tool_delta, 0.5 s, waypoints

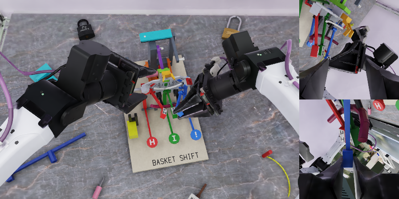R 69 658 276, -81 58 -12, 55 66 -52, 15. L -19 593 319, 49 66 57, 31 -74 59, 60. Camera 868, -1 91 42, 100 1 0

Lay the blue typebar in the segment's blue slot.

R504494496502501497485 L500500500500500500501
